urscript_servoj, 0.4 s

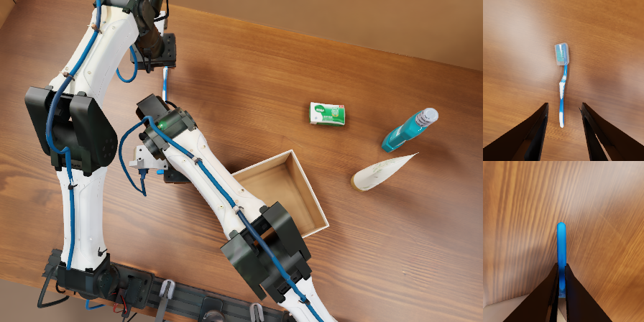R joints 54 140 123 -69 -7 -54, 279 156 47, -7 13 -99, 96 28 -3, 9. L joints 2 144 134 -70 -3 -14, 526 282 67, 16 5 -99, 32 -95 0, 48. Camera 145 -21 763, 26 6 -96, 25 -97 0
servoj([0.9392, 2.4502, 2.1467, -1.2041, -0.1217, -0.9356]) # right
rq_move(231) # right
servoj([0.0317, 2.5165, 2.3415, -1.2258, -0.0543, -0.2414]) # left
rq_move(128) # left

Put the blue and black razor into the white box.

servoj([0.9378, 2.4281, 2.1521, -1.1990, -0.1155, -0.9290]) # right
rq_move(255) # right
servoj([0.0312, 2.5160, 2.3336, -1.2234, -0.0522, -0.2396]) # left
rq_move(124) # left
